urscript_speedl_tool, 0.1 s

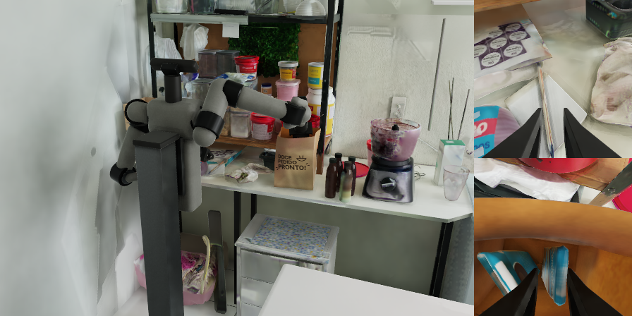R 292 625 1939, 11 84 54, 99 -7 -9, 26. L -129 734 2035, 62 44 65, 72 1 -69, 19. Base. Camera 838, 0 34 94, 100 0 0

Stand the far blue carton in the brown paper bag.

speedl(in_tool([0.107, 0.031, -0.203, -0.02, 0.06, 0.06]), a=5) # right
rq_move(182) # right
speedl(in_tool([0.000, 0.000, 0.000, 0.00, 0.00, 0.00]), a=5) # left
rq_move(198) # left
set_base([0.000, 0.000, 0.00])
